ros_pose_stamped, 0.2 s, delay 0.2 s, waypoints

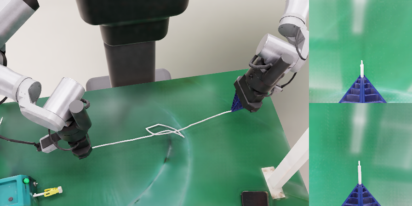R 319 -205 83, -1 0 -100, -99 -16 1, 2. L 261 284 79, 2 -26 -96, 99 11 0, 2. Camera 804 -78 1123, -50 9 -86, 17 99 0
right_pose: {position: {x: 0.3188, y: -0.2051, z: 0.0827}, orientation: {x: 0.762, y: -0.648, z: -0.001, w: 0.003}}
right_gripper: {position: 0.0025}
left_pose: {position: {x: 0.2607, y: 0.2838, z: 0.0787}, orientation: {x: 0.662, y: 0.738, z: -0.090, w: 0.097}}
left_gripper: {position: 0.0024}

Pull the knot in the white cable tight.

right_pose: {position: {x: 0.3150, y: -0.2159, z: 0.0838}, orientation: {x: 0.747, y: -0.665, z: -0.002, w: 0.002}}
right_gripper: {position: 0.0000}
left_pose: {position: {x: 0.2590, y: 0.3038, z: 0.0783}, orientation: {x: 0.660, y: 0.739, z: -0.089, w: 0.097}}
left_gripper: {position: 0.0000}
